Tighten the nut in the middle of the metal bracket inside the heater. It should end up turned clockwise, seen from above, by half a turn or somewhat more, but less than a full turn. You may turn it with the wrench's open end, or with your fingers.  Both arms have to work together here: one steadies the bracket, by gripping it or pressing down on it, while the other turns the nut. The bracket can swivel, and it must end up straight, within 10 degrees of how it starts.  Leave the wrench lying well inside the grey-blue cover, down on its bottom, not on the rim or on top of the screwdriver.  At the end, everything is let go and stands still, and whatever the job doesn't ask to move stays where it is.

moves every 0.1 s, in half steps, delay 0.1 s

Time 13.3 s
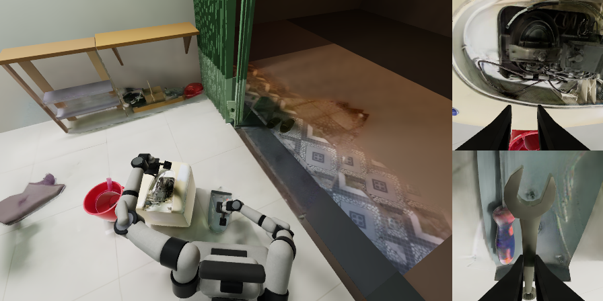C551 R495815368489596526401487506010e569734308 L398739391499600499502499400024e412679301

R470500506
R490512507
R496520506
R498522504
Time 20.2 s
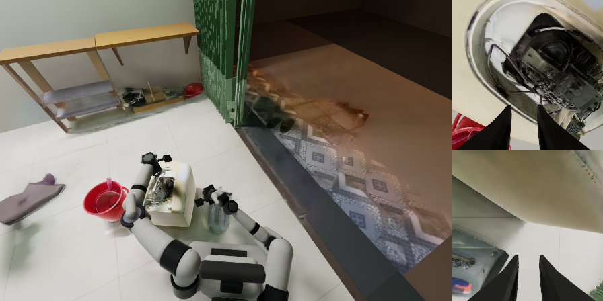C551 R467765374444574537464438570019e562749298 L398741392500600500558500419024e418676306

R478460497495514516500 L502500504500478500500
R466456494495512516500 L506500506500478500500
R458452498493522520500 L500500504500468500500
R464464494497514516500 L502502504500478500500
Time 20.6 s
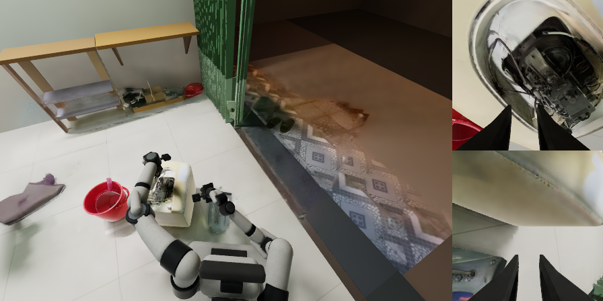C551 R462757374441569541482439577019e556751297 L398742392500600499573499431024e421676309

R456466497497512518500 L504502504502480500500
R450470501495520520500 L498502502500470502500
R450472495497514516500 L500502502500476500500
R446478493497512516500 L504504502500480500500
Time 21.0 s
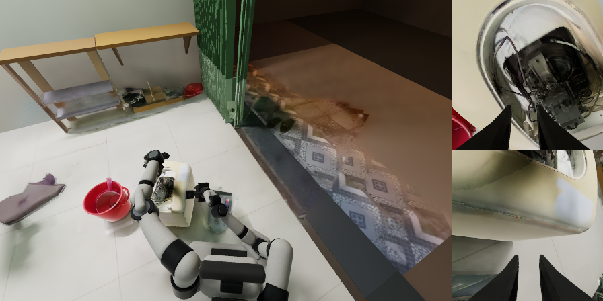C551 R453749373436562546499439580019e546753296 L399742393501600499584499445024e425677312

R442484501495520518500 L500502502500474502500
R433490492495516516500 L498504502498474502500e531502522
R431482492497514516500 L498504502498476502500
R432488498497516518500 L502500504500476502500
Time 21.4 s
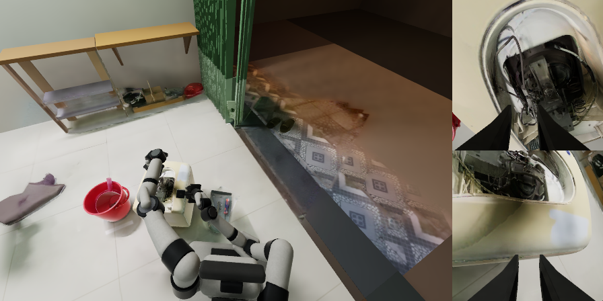C551 R442746372436556552515443580019e534753294 L399743393501600499592499460024e429678316

R423492490495516518500 L502498504500476502500
R452496495495510510500 L500500502500486502500
R452496501497508510500 L504506496500484502500
R440500507497512514500 L508510492500478500500
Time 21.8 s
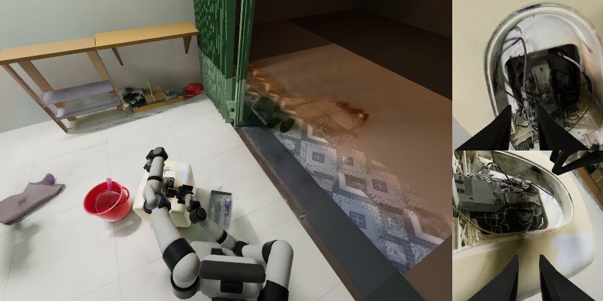C551 R430745372436551557529446579019e521751292 L399743393500600499596500473024e434678319

R422508502493512516500 L512514493500476500500
R448500499497506510500 L508512494498486500500e527498512
R456498509500502508500 L509518487498486500500e516496507
R455504517500502506500 L511520485498484500500
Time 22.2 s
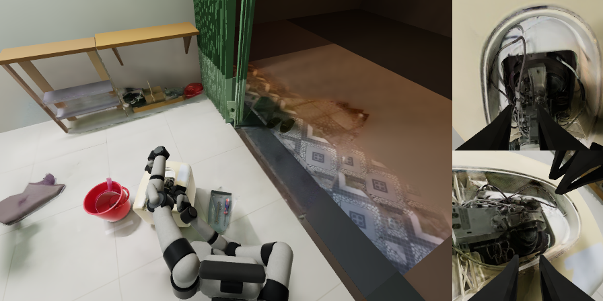C551 R420746373437548561539451578019e511748290 L401745392500600500599500486024e436678321

R451514515498502506500e475468521 L513516487500486500500
R461508514498504506500e483470523 L507514488500488502500
R471500514 L501510488498492502500e506494500
R477498511 L493510484498492502500e514492503
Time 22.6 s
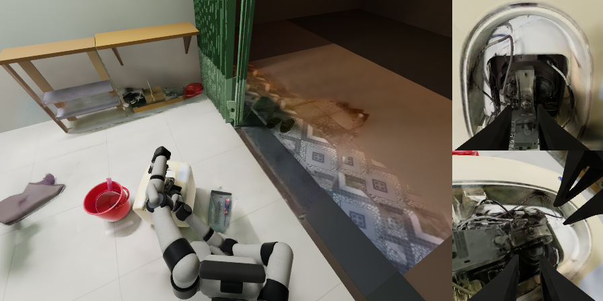C551 R412750376438547562542454578019e507743293 L404747391501600501600499494024e436678320

R480500509502500504500 L495508488498492502500
R482504507 L508500500
R482504505e501482520 L504496500502496500500
R484504505e506478530 L500502496
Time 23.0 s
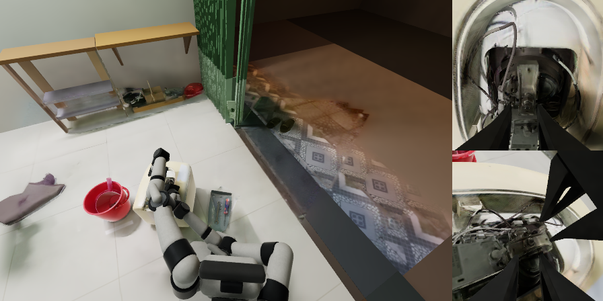C551 R409751378437546563544454577019e505740295 L404750389501600500600499498024e438678321

R486500509 L498502492498496502500e516494503
R488502509502500500500 L493502490498494502500e522494505
R490500505 L500500496
R494494504 L504498502
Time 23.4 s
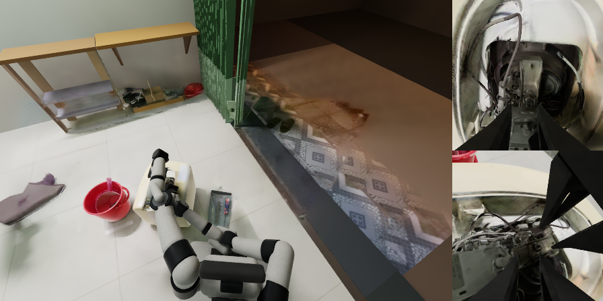C551 R406752379437546563544454577019e506736300 L404751387501600499600499502024e439678321

R496494502
hold
hold
R496498500
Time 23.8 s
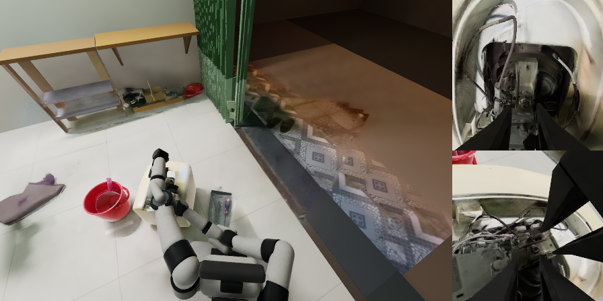C551 R406752379437546563544454577019e506735301 L404751388501600499600499502024e439677321

hold
hold
hold
hold
R494510502498500500481 L502506498
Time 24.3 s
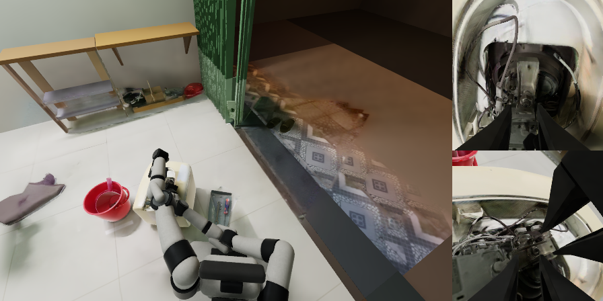C551 R406751379437545563544454577019e507734301 L404751388501600499600499502024e439677321

R490522505496500500481 L502512494
R492522506500500498493 L502518492
R496516508 L493518488
R500514504 L491516488
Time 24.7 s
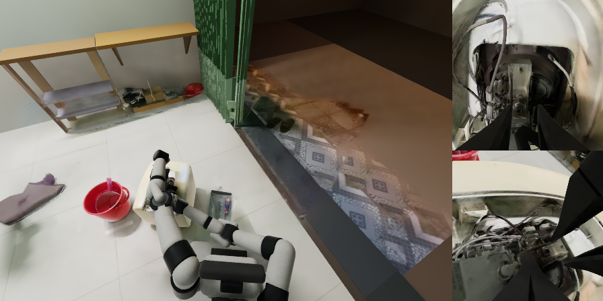C551 R404756379437546562544456578000e508729306 L406753387501600500600499501024e438677321

R502514502 L494514492e504502500
R500508498 L494508494e510500501
R504512498 L496506496
R504512498 L506504504
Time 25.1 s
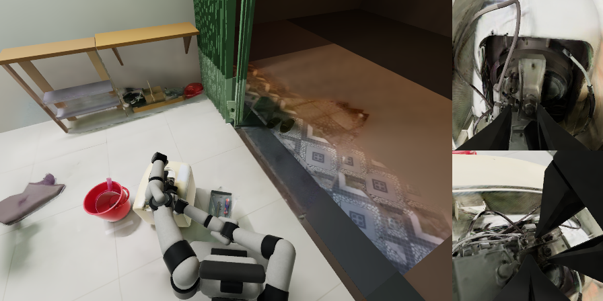C551 R404757380437546562544455578000e508726308 L404756385499600499600501502024e438678320

R502510498 L506504502
R504514498 L502508498
R506518498 L500510496
R508518498 L498508496
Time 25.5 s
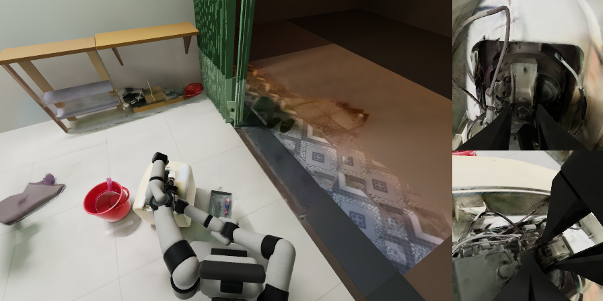C551 R404757380436545562544455578000e508727308 L405756386500600500600500502024e438678320

R508516498 L498504498
R506516498 L496502498e508500502
R506516498 L496502498
R506516498 L498502496
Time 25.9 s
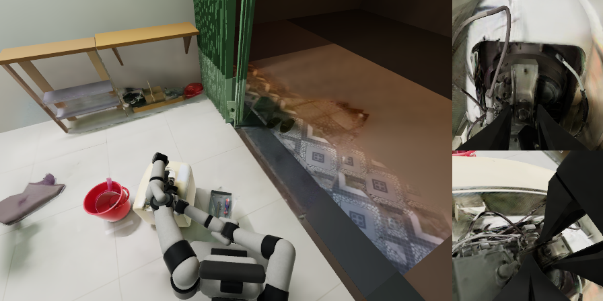C551 R404757380436544563545455577000e508727308 L405757386500600500600500502024e438678320

R506516498
R504514498
R506514498
R506514498
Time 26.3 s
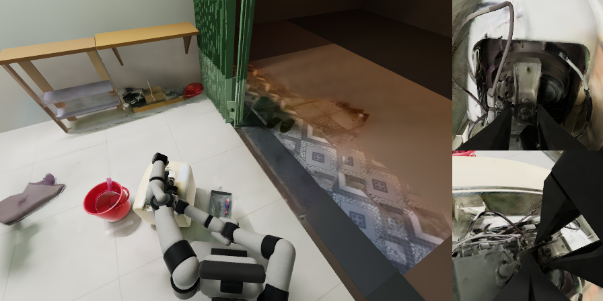C551 R404757380436544563545455577000e508727308 L405757386500600500600500502024e439678320

R504514498 L500500500500500500476
R504514498 L500500500500500502476
R504514498 L500500500500500500488
R504512498 L502500500500500500488
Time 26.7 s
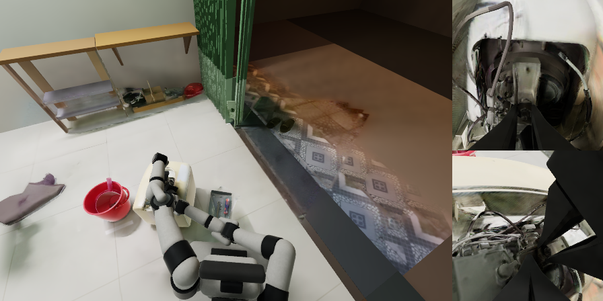C551 R404757380436544563545455577000e508728308 L405757386500600500600500502013e439678320

R504514498 L502500500500502500488
R504514498 L500500500500510500490
R504512498 L502500500500520500490
R504514498 L502500500500536500490
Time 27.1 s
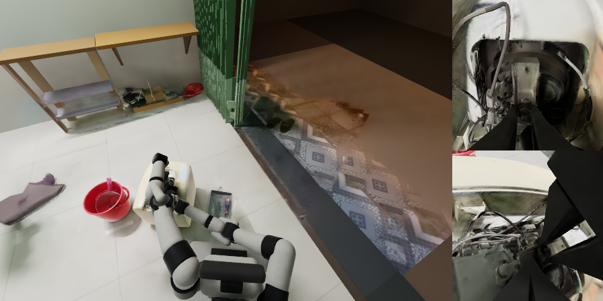C551 R404757380436544563545455577000e508728308 L405757386499600500600501497013e437678319

R504514498 L500500500500546500490
R504514498 L500498500500552500490
R504514498 L500498502500556500490
R504514498 L500498502500558500490
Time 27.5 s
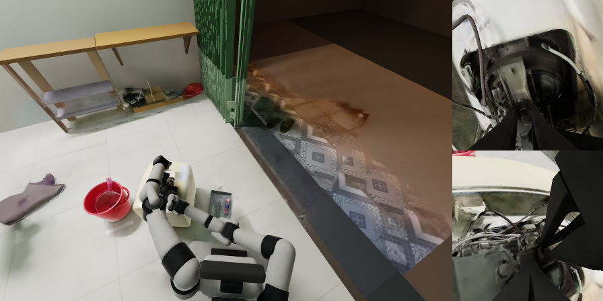C551 R404757380436544563545455577000e508728308 L405757386499600499594500466013e432674314

R504514498 L500498502502558500490
R504514498 L500498502502558500490
R504514498 L498496502502560500490
R504514498 L498498502500560500490
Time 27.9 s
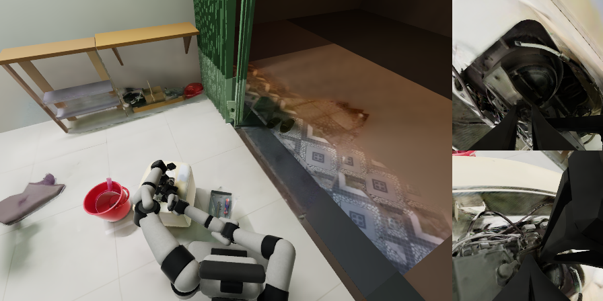C551 R404757380436544563545455577000e508728308 L405757385500600499572500431013e428671309

R504514498 L500498502500558500490
R504514498 L498500502502558502490
R504514498 L500500502502558502490
R504514498 L498498502502558500490
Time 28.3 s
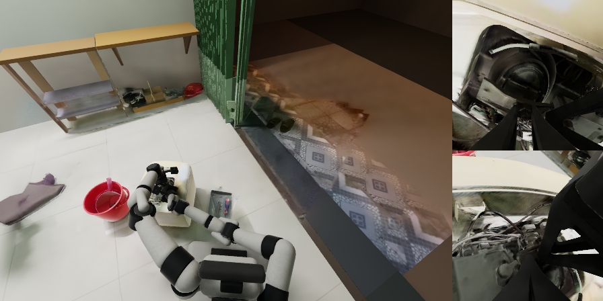C551 R404757380436544563545455577000e508728308 L405757385500600499538499407013e425670306

R504514498 L498500502502558500490e481508491
R504512498 L498498502502552500490e484510493
R504514498 L498498502502548500490
R504514498 L498500500500544500490
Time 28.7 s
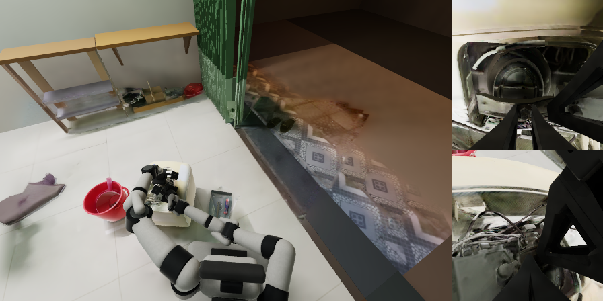C551 R404757380436544563545455577000e508728308 L405757385499600499499499400013e422671304

R504514498 L498498502502540500490
R504514498 L498500502502532500490
R504512498 L498500502500526500490
R504512498 L498500502500514500490
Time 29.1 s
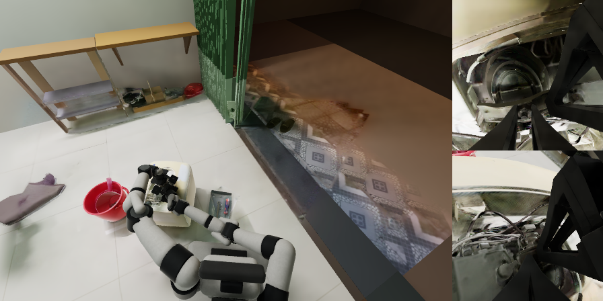C551 R404757380436544563545455577000e508728308 L405757385500600499473499404013e422673305

R504514498 L498500504
R504514498 L498498504
R504514498 L498496504
R504514498 L498496504
R504514498 L498498504
R504514498 L498498504
R504514498
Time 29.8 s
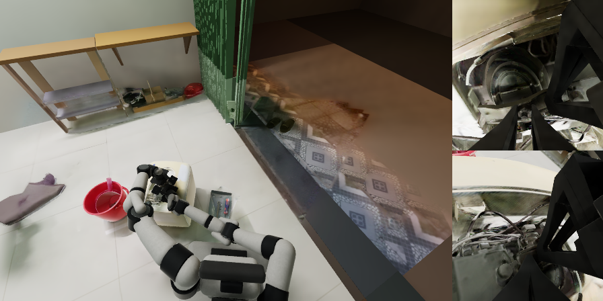C551 R404757380436544563545455577000e508728308 L405757385500600499469499405013e422673306

R504514498 L498498502502500502514
R504514498 L498498502502500502513
R504514498 L498500502502500502511
R504514498 L502500500
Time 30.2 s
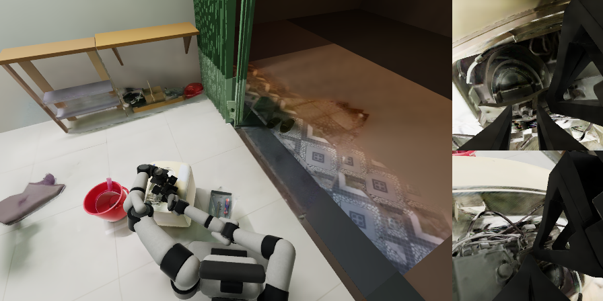C551 R404757380436544563545455577000e508728308 L405757385500600500469500405023e422674306

R504514498
R504514498
R504514498 L496494498500496500500
R504512498 L498488498500492500500
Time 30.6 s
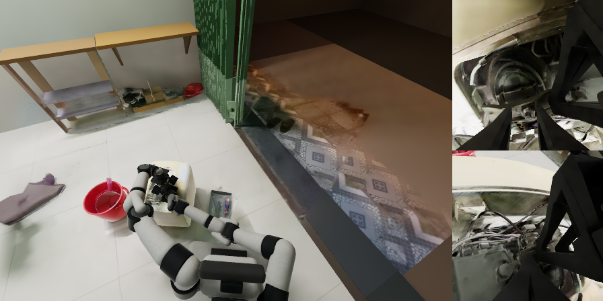C551 R404757380436544563545455577000e508728308 L405757386499600500469500405023e422673306

R504514498 L500486498500480500500
R504514498 L500488498498468498500
R504514498 L500494496498452498500
R504514498 L500496496500438498500
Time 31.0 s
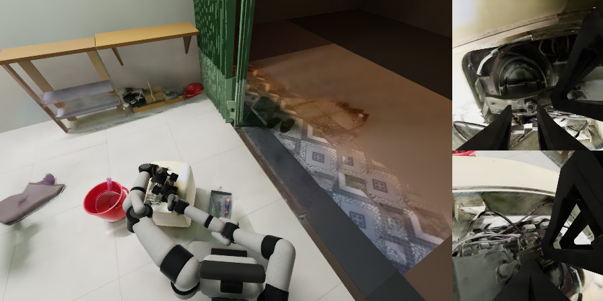C551 R404757380436544563545455577000e508728308 L405755387499600501486500401023e422671305

R504514498 L504498496500434498500
R504514498 L502496498500434498500
R504514498 L504498500500434498500
R504514498 L512502501502436498500
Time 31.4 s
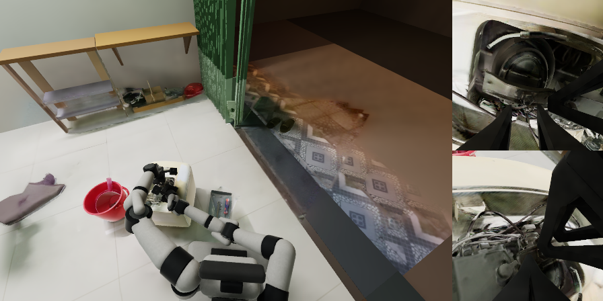C551 R404757380436544563545455577000e508728308 L403754385498600499534500406023e423669304

R504514498 L516502503502438498500
R504514498 L512502503500436498500
R504514498 L512500507502436496500
R504514498 L508502504502434498500e512522527
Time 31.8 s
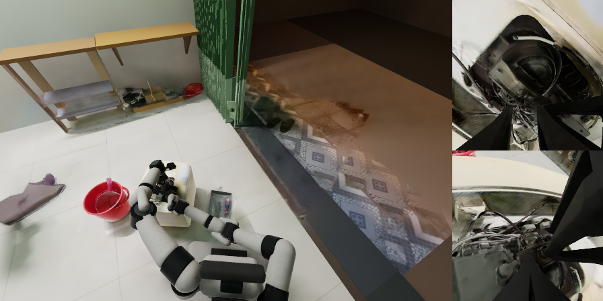C551 R404757380436544563545455577000e508728308 L404753386498600500573502431023e426670308

R504514498 L506510498498434498500e514528529
R504514498 L506514496498434496500
R504512498 L506516496498446496500
R504514498 L508512498498458498500
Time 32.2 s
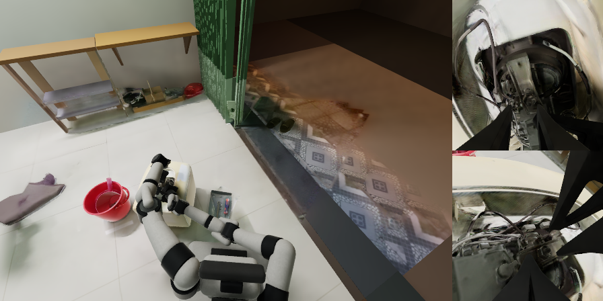C551 R404757380436544563545455577000e508728308 L404752386498600501596502472023e430674313

R504514498 L508510500498466498500
R504514498 L510512499500470496500
R504514498 L510516499500476496500
R504514498 L506518498498482498500
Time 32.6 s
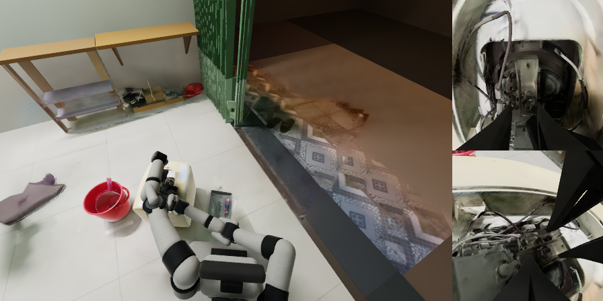C551 R404757380436544563545455577000e508728308 L404753386498600501600502495023e433676317

R504514498 L508518498498492498500
R504514498 L510518497
R504512498 L506514500e512502505
R504514498 L504508500e512500505
